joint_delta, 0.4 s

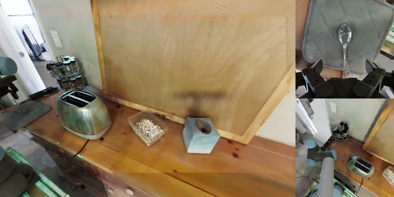R joints -139 -97 126 -119 -90 105, 206 358 78, 0 0 -100, -90 -44 0, 85. Camera 53 -570 533, 75 33 -57, 44 -90 5

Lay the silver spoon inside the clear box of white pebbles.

R502502502497500502500
